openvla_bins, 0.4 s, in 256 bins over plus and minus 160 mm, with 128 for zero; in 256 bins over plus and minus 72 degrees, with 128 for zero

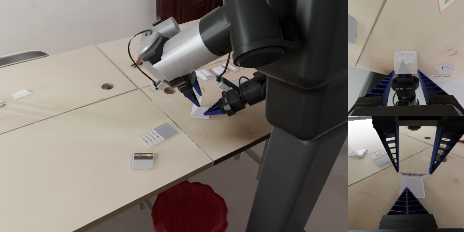R 120 -11 1166, -87 36 34, 5 -62 78, 0. L 92 -62 1149, 45 74 49, 17 -61 77, 68. Camera 727, 1 -78 -62

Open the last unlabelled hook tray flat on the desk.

127 127 128 128 128 128 0 129 128 128 128 128 128 163
